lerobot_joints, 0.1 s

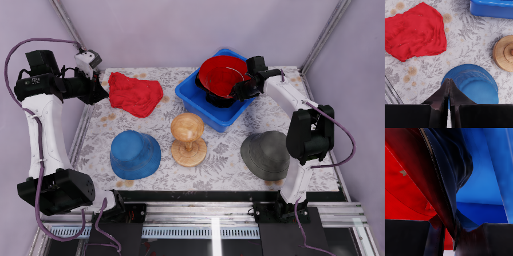R joints 12 114 94 -42 -4 85, 471 -150 136, 47 18 -86, -83 -25 -50, 7. L joints 19 83 94 -63 44 38, 339 321 314, 66 -48 -58, -58 -81 1, 0. Camera -123 12 859, 51 2 -86, 0 -100 -2
{"right_j1.pos": 12.5, "right_j2.pos": 113.8, "right_j3.pos": 94.1, "right_j4.pos": -41.5, "right_j5.pos": -4.5, "right_j6.pos": 85.3, "right_grip.pos": 8, "left_j1.pos": 19.2, "left_j2.pos": 82.7, "left_j3.pos": 94.3, "left_j4.pos": -62.9, "left_j5.pos": 43.8, "left_j6.pos": 38.4, "left_grip.pos": 0}

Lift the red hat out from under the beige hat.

{"right_j1.pos": 12.8, "right_j2.pos": 114.4, "right_j3.pos": 92.7, "right_j4.pos": -41.3, "right_j5.pos": -3.8, "right_j6.pos": 84.2, "right_grip.pos": 38, "left_j1.pos": 19.2, "left_j2.pos": 82.7, "left_j3.pos": 94.3, "left_j4.pos": -62.9, "left_j5.pos": 43.8, "left_j6.pos": 38.4, "left_grip.pos": 0}
